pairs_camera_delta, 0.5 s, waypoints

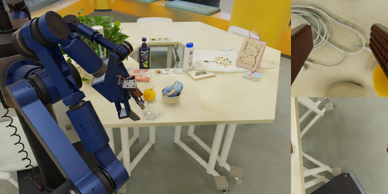R -21 31 692, 50 53 69, -8 82 -57, 75. L -28 42 1257, 34 66 67, -46 -50 73, 49. Camera 802, 0 -82 -57

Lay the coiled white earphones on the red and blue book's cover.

R: position x=+0 y=+0 z=+0 | L: position x=+29 y=+17 z=+7 rotation rx=+2.0 ry=+9.3 rz=+2.2 grip=+2
